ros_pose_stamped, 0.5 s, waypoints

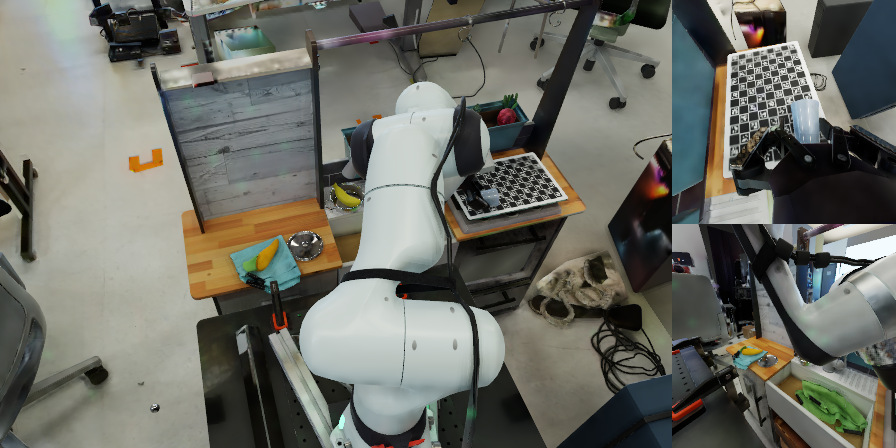R 569 -457 66, -8 -64 -76, -99 14 -1, 61. Camera -274 148 1166, 60 -14 -79, -22 -98 0
pose: {position: {x: 0.5692, y: -0.4570, z: 0.0659}, orientation: {x: 0.613, y: -0.710, z: 0.231, w: 0.258}}
gripper: {position: 0.0606}

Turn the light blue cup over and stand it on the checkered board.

pose: {position: {x: 0.5640, y: -0.4564, z: 0.0678}, orientation: {x: 0.650, y: -0.747, z: 0.088, w: 0.103}}
gripper: {position: 0.0605}
